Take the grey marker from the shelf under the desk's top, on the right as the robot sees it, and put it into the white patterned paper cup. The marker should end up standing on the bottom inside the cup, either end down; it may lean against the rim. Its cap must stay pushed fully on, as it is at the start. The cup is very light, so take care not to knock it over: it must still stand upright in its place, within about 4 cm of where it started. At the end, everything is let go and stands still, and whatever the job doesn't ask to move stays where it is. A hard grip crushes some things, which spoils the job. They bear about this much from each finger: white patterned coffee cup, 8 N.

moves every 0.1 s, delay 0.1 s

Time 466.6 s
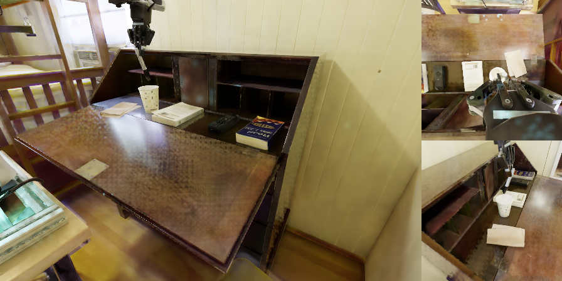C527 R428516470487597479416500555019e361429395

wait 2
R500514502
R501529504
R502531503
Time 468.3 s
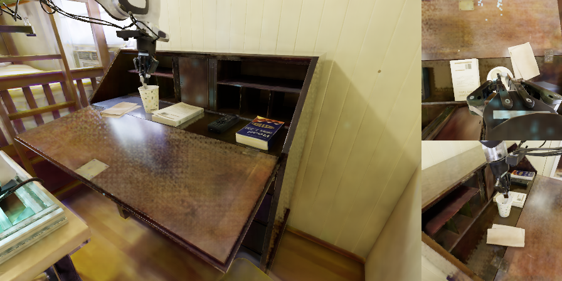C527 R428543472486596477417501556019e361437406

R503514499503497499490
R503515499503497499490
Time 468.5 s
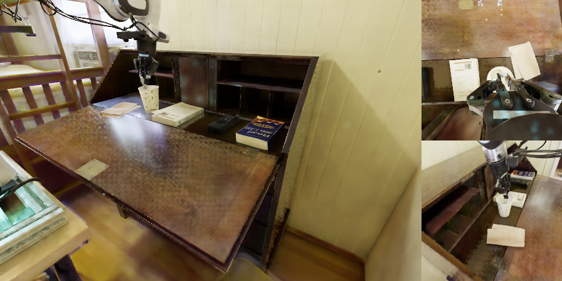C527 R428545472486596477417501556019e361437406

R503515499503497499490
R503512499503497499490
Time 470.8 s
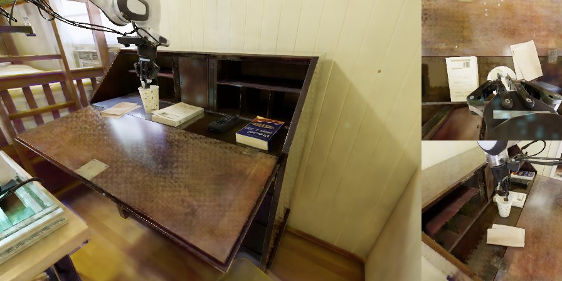C527 R429548472487597480416499554023e361437406

R501500499499500499510
hold
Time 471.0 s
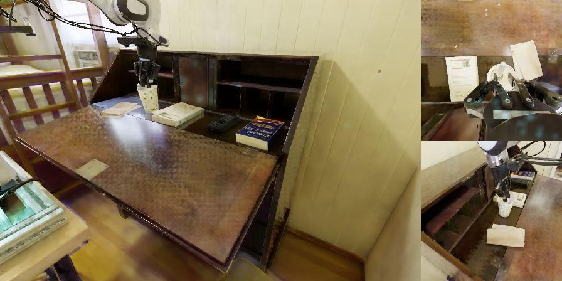C527 R429549472487597480416499554037e361437406

R502499499
R502499499
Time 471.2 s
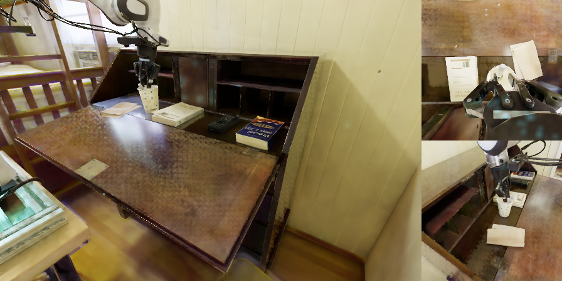C527 R429549472487597480416499554038e361437406

R502499499
R501500499
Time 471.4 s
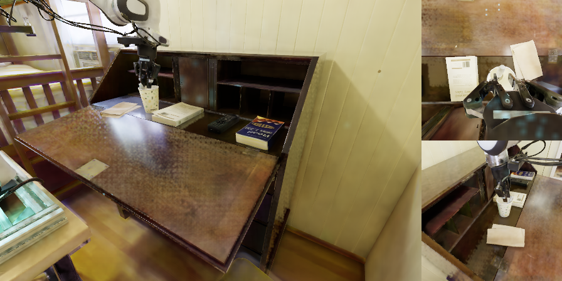C527 R429549472487597480416500554038e361437406

hold
hold
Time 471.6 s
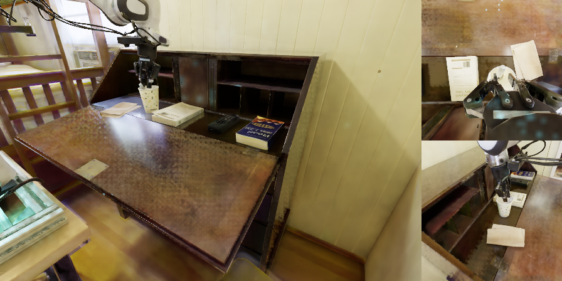C527 R429548472487597480416500554038e361437406

R501489500
R501478501
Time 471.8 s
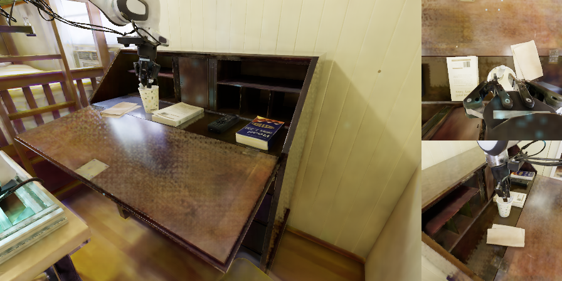C527 R429548472488597480416500554038e361437406

R501457502
R499439503
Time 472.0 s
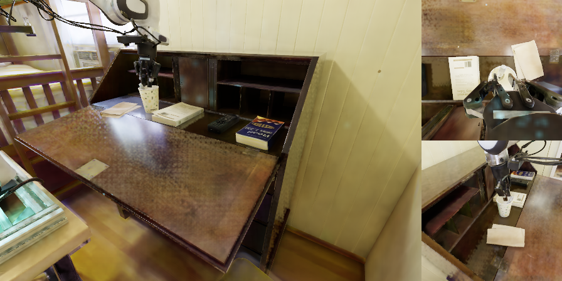C527 R430546472489597479415502553038e360437405

R497427503
R496423502
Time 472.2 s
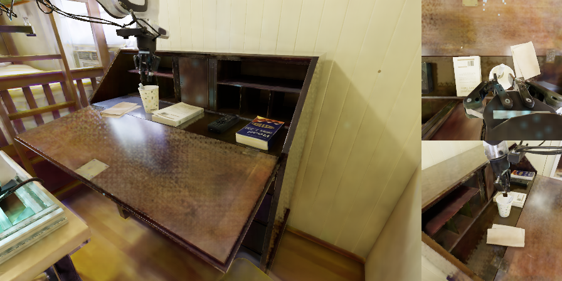C527 R430539472489597479415502553038e361434402

R496444500
R496467500
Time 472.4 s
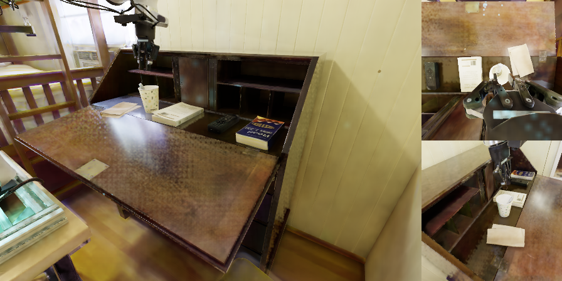C527 R430528473489597480416501554038e362432399

R496487499
R496497499
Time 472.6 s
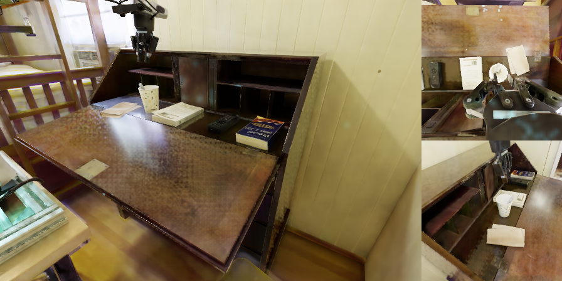C527 R430523473488598481416500554038e362430397

R497499500
R497499500
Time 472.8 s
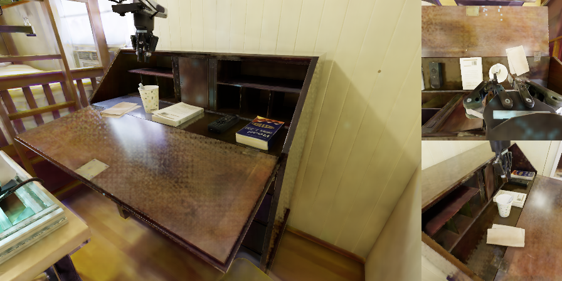C527 R430522473488597481416500554038e362430396

R498499501
R499499502
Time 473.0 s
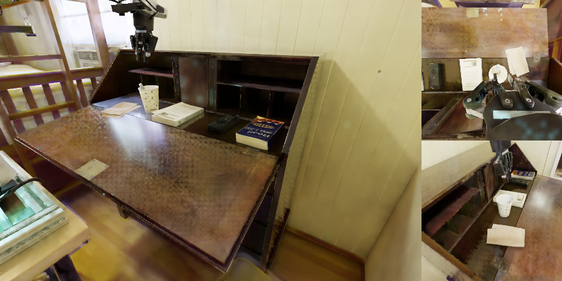C527 R429522472487597480416500554038e362430396

R501499503
R501500502
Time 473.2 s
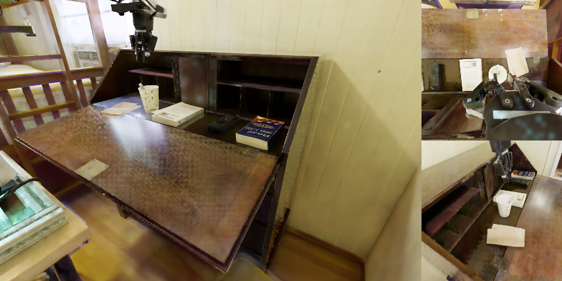C527 R429522472487597480416500554038e362430397

R502500502
hold
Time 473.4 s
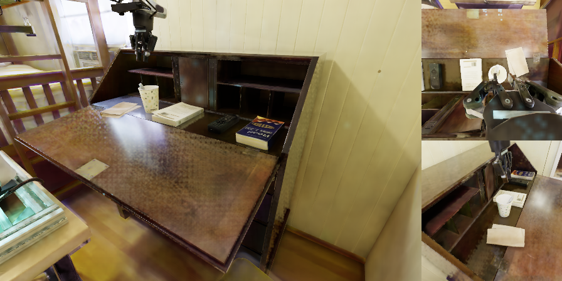C527 R429522473488597479416501554038e362431397

hold
hold
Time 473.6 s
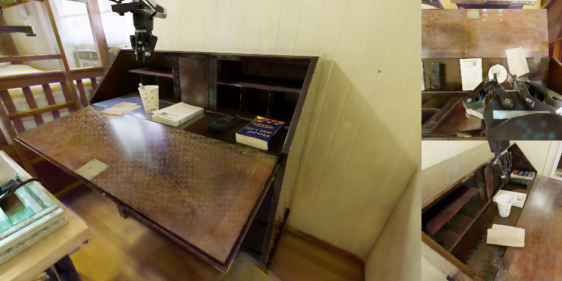C527 R429522473488597479416501554038e362431398

hold
hold
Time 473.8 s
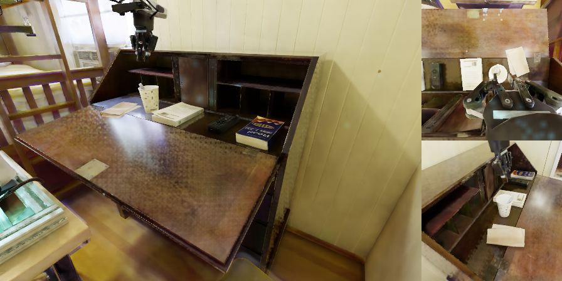C527 R430522473488597479416501554038e362431398

hold
hold
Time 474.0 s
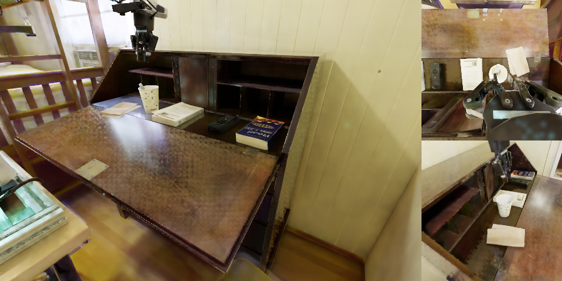C527 R430522473488597479416501554038e362431398

hold
hold
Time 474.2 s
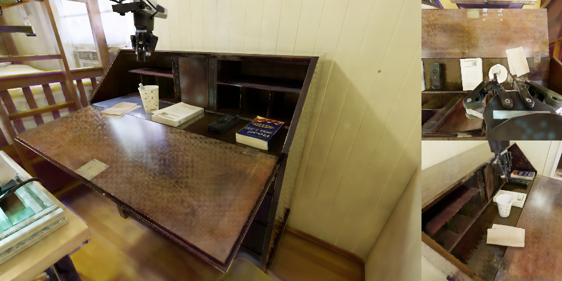C527 R430522473488597479416501554038e362431398

hold
hold
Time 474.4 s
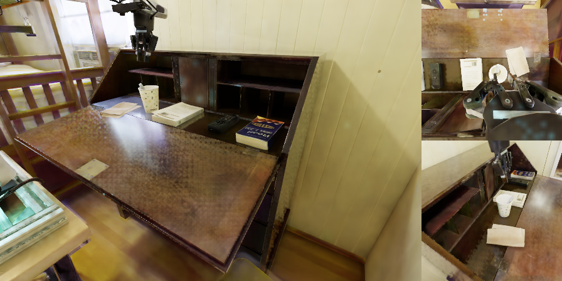C527 R430522473488597479416501554038e362431398

hold
hold
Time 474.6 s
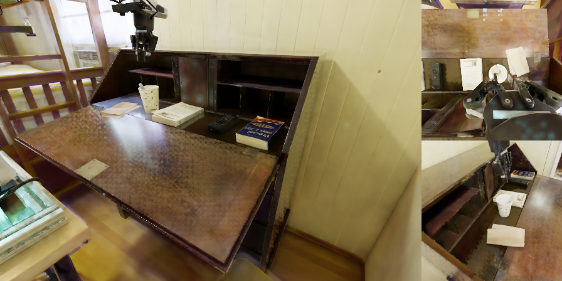C527 R430522473488597479416501554038e362431398

hold
hold
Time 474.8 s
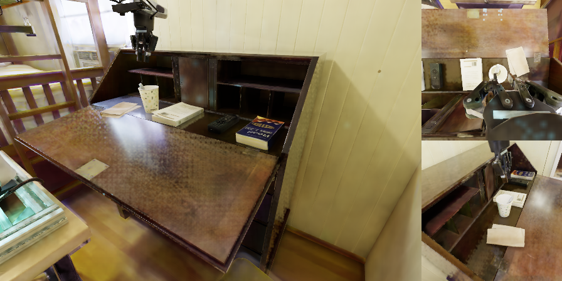C527 R430522473488597479416501554038e362431398

hold
hold
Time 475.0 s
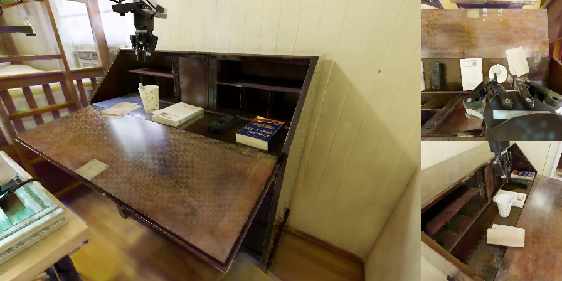C527 R430522473488597479416501554038e362431398

done
